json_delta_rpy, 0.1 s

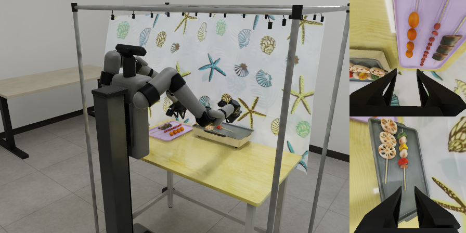R 622 -195 153, 42 49 -77, 90 -16 40, 29. L 546 137 121, 31 0 -95, -3 100 -1, 46. Camera -1026 -1118 858, 72 60 -34, 64 -77 0

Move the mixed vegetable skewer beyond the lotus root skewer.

{"done": true}
